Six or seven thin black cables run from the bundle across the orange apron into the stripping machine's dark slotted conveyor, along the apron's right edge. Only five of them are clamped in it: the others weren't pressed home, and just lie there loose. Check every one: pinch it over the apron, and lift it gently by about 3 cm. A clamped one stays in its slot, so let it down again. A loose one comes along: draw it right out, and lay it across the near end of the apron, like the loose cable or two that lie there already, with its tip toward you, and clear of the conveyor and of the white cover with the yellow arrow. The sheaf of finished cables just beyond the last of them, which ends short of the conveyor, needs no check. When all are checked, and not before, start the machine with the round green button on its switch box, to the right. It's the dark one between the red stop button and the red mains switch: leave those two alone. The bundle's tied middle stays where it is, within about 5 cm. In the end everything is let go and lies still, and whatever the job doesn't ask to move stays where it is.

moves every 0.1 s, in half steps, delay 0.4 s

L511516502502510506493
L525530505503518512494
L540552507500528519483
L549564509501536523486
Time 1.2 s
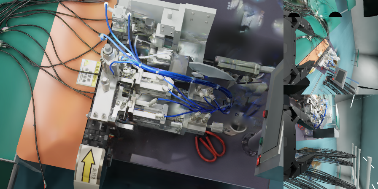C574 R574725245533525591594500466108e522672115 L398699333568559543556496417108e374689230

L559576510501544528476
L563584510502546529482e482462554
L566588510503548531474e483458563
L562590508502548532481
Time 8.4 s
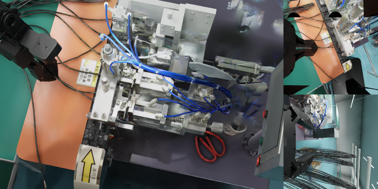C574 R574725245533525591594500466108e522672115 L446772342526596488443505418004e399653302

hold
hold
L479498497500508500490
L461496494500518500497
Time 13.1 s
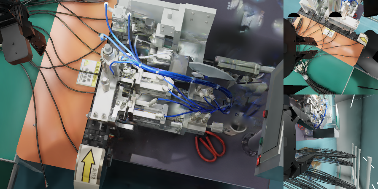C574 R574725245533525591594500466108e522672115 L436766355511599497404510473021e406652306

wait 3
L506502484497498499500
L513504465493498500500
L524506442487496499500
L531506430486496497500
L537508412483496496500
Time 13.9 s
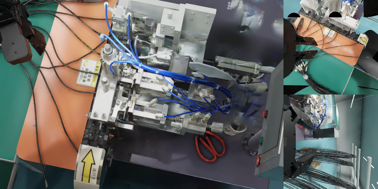C574 R574725245533525591594500466108e522672115 L436766355511599498404510473021e406652305

L542510402482494497500
L539516409482494497500
L535522418483496496500
L523530436487496499500
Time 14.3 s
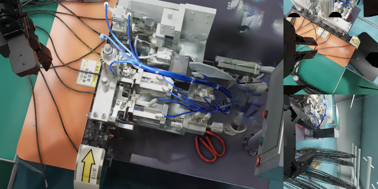C574 R574725245533525591594500466108e522672115 L441767343512599490405509469021e402652303

L514532448488498500500
L508532471494500502500
L502532489
L498528497
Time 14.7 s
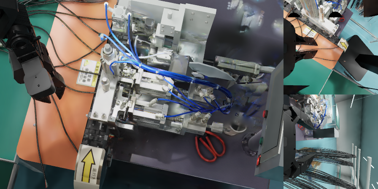C574 R574725245533525591594500466108e522672115 L448770327515597479407507464021e399653302

L499524498
L500514500
L502508499
L502504499499500498495
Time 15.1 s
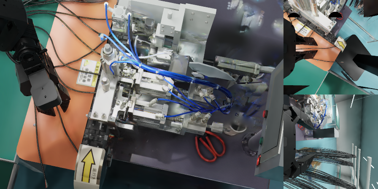C574 R574725245533525591594500466108e522672115 L450777322514596476407505463021e402655303

L502504499500500500495
L502504499500498500495
L502504499500498500491
L500502500500498500495
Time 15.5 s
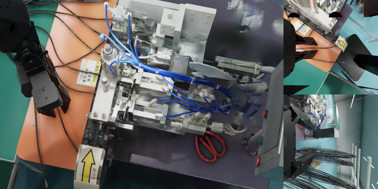C574 R574725245533525591594500466108e522672115 L450778322514596476407505464021e403656304

L500502500500500500492
L500500500502500499494
L499500498500500500494
L501500497500498500495
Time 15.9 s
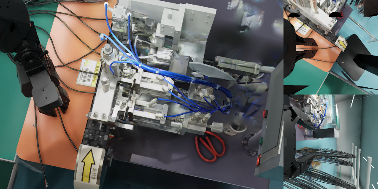C574 R574725245533525591594500466108e522672115 L450778322514596476407505463015e403656304

L500502500500500500495
L499500498
hold
hold
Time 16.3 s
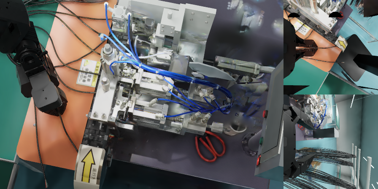C574 R574725245533525591594500466108e522672115 L450778322515596476407505463004e403656303

L496496498500500500505
L493490497
L482484497500498500500
L472484497500496500500
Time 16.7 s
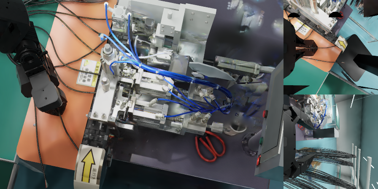C574 R574725245533525591594500466108e522672115 L450778322515596476407505463003e402656303

L464486492502510499500
L463486490504526500500
L471488492504542500500
L478492495504552500500
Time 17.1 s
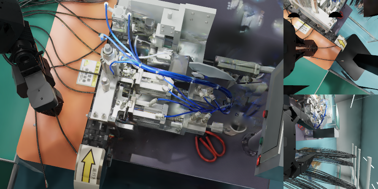C574 R574725245533525591594500466108e522672115 L447776321515596476407505463004e400655302

L489500502507544500500
L500506504509534499500
L507512500509520499500
L509516499509508499500
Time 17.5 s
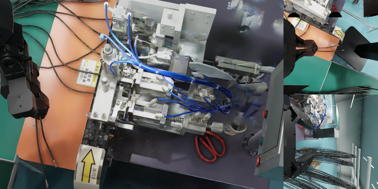C574 R574725245533525591594500466108e522672115 L439774318509597476401505485004e397654301

L505510497
L502502496
hold
hold
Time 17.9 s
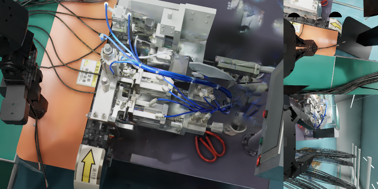C574 R574725245533525591594500466108e522672115 L438776319503598481400505507004e400653302

hold
L504500502500500500514
L504502502500500500507
L503492501500500500507
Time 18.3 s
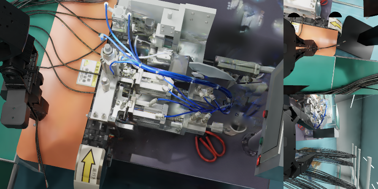C574 R574725245533525591594500466108e522672115 L438777318503598482400505507004e399654302

L503482501
L504470502
L503464505
L503462527504492500500
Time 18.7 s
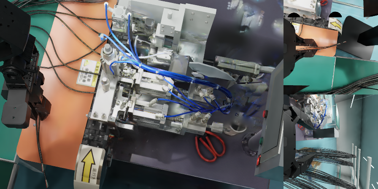C574 R574725245533525591594500466108e522672115 L438777319503598482400505507011e399653302

L502464544508482502500
L500476574512470504500
L498488594515462505500
L494502606517458508495
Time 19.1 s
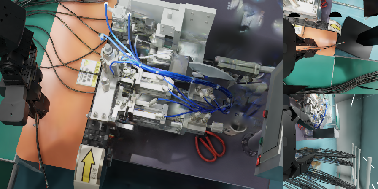C574 R574725245533525591594500466108e522672115 L438771319503598482400504506012e397652300

L493512604518456510495
L492514591515462509495
L493512574512468507500
L494510554508478505495
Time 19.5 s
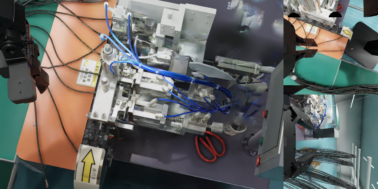C574 R574725245533525591594500466108e522672115 L438767335503600492401502483012e397651300

L496506538507484503500
L499504520504492502500
L502502506
hold
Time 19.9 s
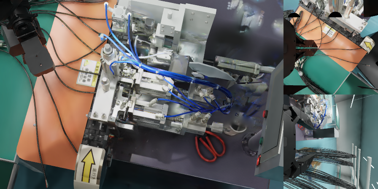C574 R574725245533525591594500466108e522672115 L437770352499600502409500458002e402652303

hold
hold
L502512499
L503524498
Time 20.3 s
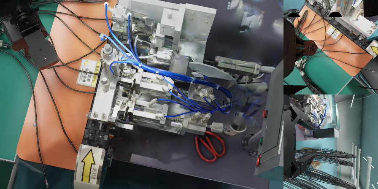C574 R574725245533525591594500466108e522672115 L437770356497600504411500454000e404653304

L502532496
L501532497
L499526498
L498520501
L500512500
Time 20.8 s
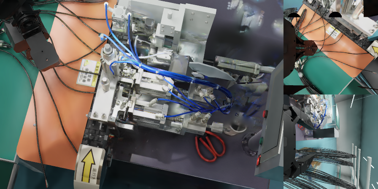C574 R574725245533525591594500466108e522672115 L437773356498600504411500454000e405654305

L502506496
L509504485500498500500
L516502473500496500500
L521498465500494500500
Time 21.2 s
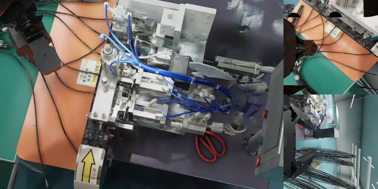C574 R574725245533525591594500466108e522672115 L437778356497600504411500454000e408656306

L523498462499494498500
L522500457
L522500460500498500500
L524500459
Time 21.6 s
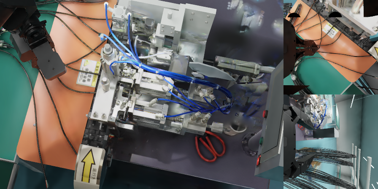C574 R574725245533525591594500466108e522672115 L439779352497600505412500452000e406656305

L524500456
L521500455
L520500457
L517502456
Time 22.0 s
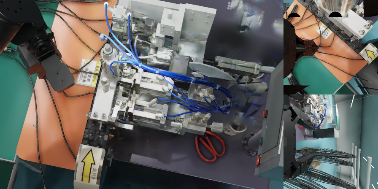C574 R574725245533525591594500466108e522672115 L444779345497600505414500449000e403655304

L517502456
L515502457
L515500457
L507488474497498499500
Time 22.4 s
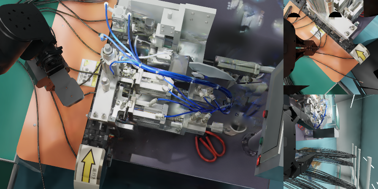C574 R574725245533525591594500466108e522672115 L449779337497600505414500449000e401655303

L500478488497496499500
L498460501500484500500
L499444506502474499500
L503454505495466489514
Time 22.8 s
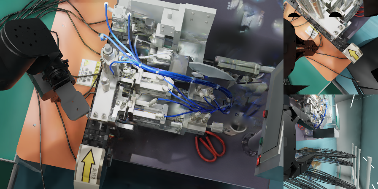C574 R574725245533525591594500466108e522672115 L451778330497600505414500449000e399654302

L504470502489460479508
L497486507488458474512
L497494507487458473507
L493500504488462477511
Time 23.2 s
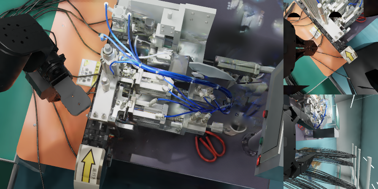C574 R574725245533525591594500466108e522672115 L451771329498600502422500437001e394653298

L492500503490468480508
L496500500493478485508
L494502502495484489505
L498500501497492495500
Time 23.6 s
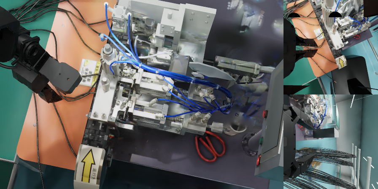C574 R574725245533525591594500466108e522672115 L451768329517598495445505417013e386655292

L496502500
hold
hold
hold
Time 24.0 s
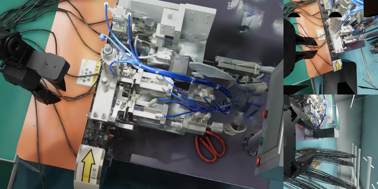C574 R574725245533525591594500466108e522672115 L451768329527596493458505409021e383656288

L499500506500510500495
L496502509500522500495
L492504517501536502495
L489506519501544502500
L488512522500548500500
L485518521499550503500
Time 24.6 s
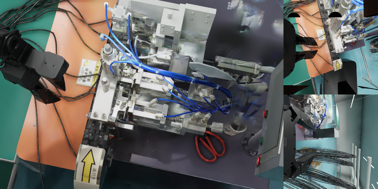C574 R574725245533525591594500466108e522672115 L451768330527596491454505412020e385656290

L484524520500540504500
L487526518501530502500
L490532511500514500500
L493534504
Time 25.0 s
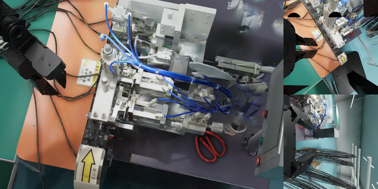C574 R574725245533525591594500466108e522672115 L450768334524596483427506432016e393656297

L494530499
L499526498
L500516500
L499508498
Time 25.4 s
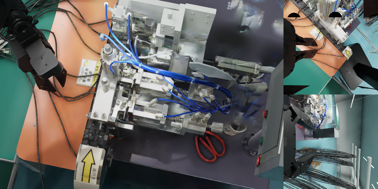C574 R574725245533525591594500466108e522672115 L449774336520596480416506446016e403659303

L500502500500500500495
L500502500500500500495
L500502500500500500493
L502502499500500500494
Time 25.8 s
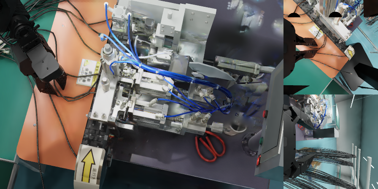C574 R574725245533525591594500466108e522672115 L448778336519596479416505446016e405662304

L502502499500500500495
L502502499500500500495
L499500498500500500495
hold
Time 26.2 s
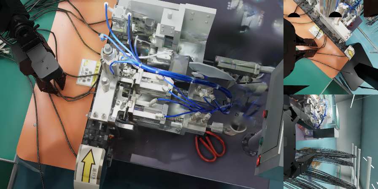C574 R574725245533525591594500466108e522672115 L448778336519596479416505446010e406662304

hold
hold
L497500499501500502506
L497492502
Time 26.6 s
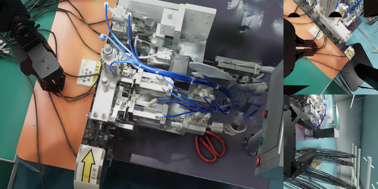C574 R574725245533525591594500466108e522672115 L449778336520596479416506446004e406662304

L499484506500496500500
L499474510500492500500
L500466512500492500500
L503468512500494500500
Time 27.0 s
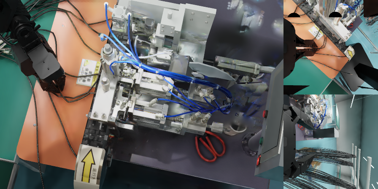C574 R574725245533525591594500466108e522672115 L449778336520596480416506446004e405661304

L503472512500494500500
L505482508
L507492507
L506496506
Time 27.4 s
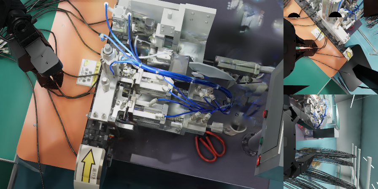C574 R574725245533525591594500466108e522672115 L448773337520596480419505442004e403659303

L506496506
L507496503
L507496503
L504496502
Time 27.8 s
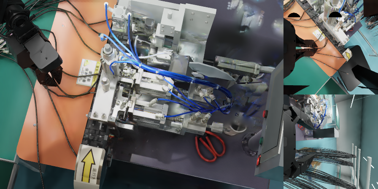C574 R574725245533525591594500466108e522672115 L448771338520596480420504441004e401658303

L504498502
L504498502
hold
hold
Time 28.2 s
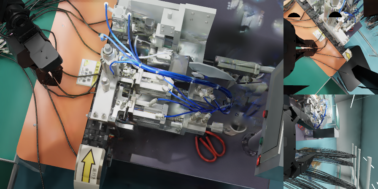C574 R574725245533525591594500466108e522672115 L448771338520596480420505441004e401658303

hold
L495512510500490500500
L492524521500480500500
L486532519501480502500
L488532515500484500500
L494526509500490500514
L498520504500494500508
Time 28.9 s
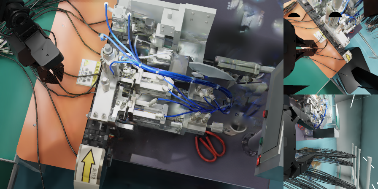C574 R574725245533525591594500466108e522672115 L449771340522596481423505437004e402659303

L497492499500498500509
L495470496498500501505
L509464487500480500500
L522468474500460500500
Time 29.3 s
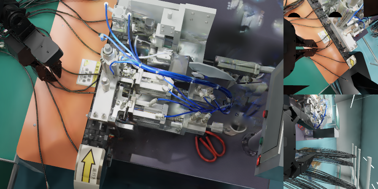C574 R574725245533525591594500466108e522672115 L447777343523596484430506429009e403661303

L530480457499452498500
L537488455501450497500
L535500451499450498500
L535504454499448498500
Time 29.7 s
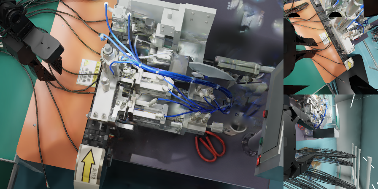C574 R574725245533525591594500466108e522672115 L447772342524596487438505421015e397658300

L527512464499460498500
L519520471499472498500
L508528483498486501500
L501530490
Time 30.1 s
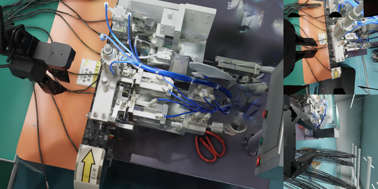C574 R574725245533525591594500466108e522672115 L454771335528596498474506404016e387656292

L496526498
L493526497
L494520494
L494514494
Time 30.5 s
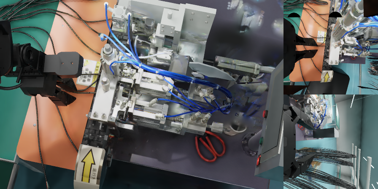C574 R574725245533525591594500466108e522672115 L458774331529596503491505401016e387657292

L493510493498500501495
L494508494498500501495
L494506494498500501493
L493508493498500501494
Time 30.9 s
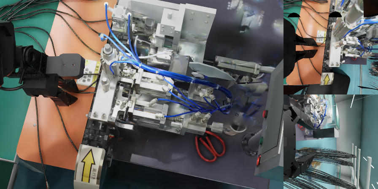C574 R574725245533525591594500466108e522672115 L458777331529596503491506401016e389658293

L495508492498500501495
L493506493499500503495
L495504496499500503495
L496504500
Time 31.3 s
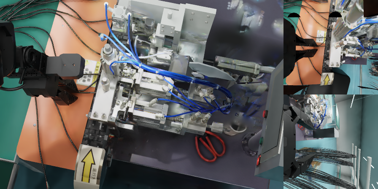C574 R574725245533525591594500466108e522672115 L458778331529596503491506401009e389658294

L496502500
L496502500
L496502500
L496496500500500500505
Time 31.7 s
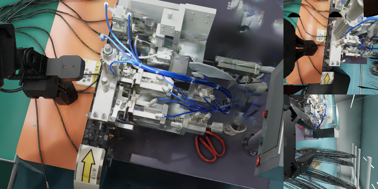C574 R574725245533525591594500466108e522672115 L458778330528596502491505401000e389658293

L494488499
L494474499
L498464501
L500464504
L502468506
L503478508
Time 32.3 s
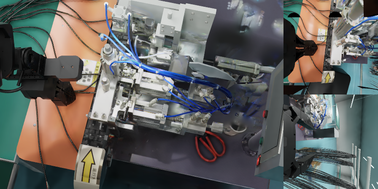C574 R574725245533525591594500466108e522672115 L456777329528596501491504401000e387658292

L504488507
L504494507
L504494507
L504494507
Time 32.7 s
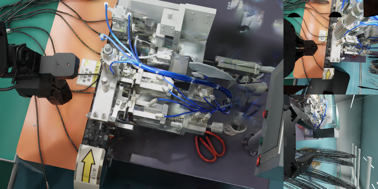C574 R574725245533525591594500466108e522672115 L455772329528596501490504401000e384657289

L504494507
L503496505
hold
hold
hold
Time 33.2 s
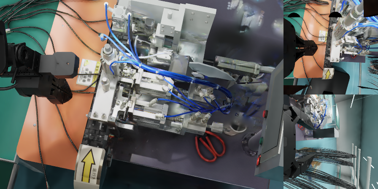C574 R574725245533525591594500466108e522672115 L455771329528596501491504401000e384657289

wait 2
L492492505500512500514
L483482514500522500507
L469484522500534500511
L461488525501544502507
L456496528501542502513
L462498526500540500510
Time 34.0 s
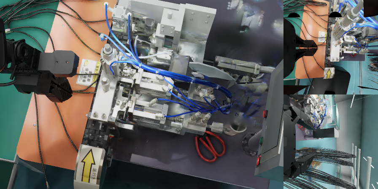C574 R574725245533525591594500466108e522672115 L455769330528596500484505401004e384656289

L467504519499530503510
L474506512499520503506
L486506504498510501500
L490506499
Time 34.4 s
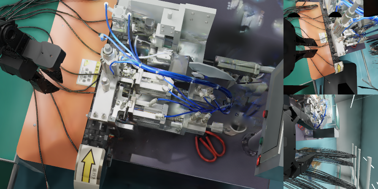C574 R574725245533525591594500466108e522672115 L449766335528596492455506411016e385656290

L497506495
L498506494
L498504494
L497504495
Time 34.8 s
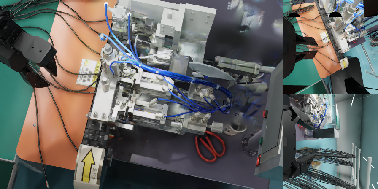C574 R574725245533525591594500466108e522672115 L445766339527596489444506418023e388656293

L498504497
hold
hold
hold
hold
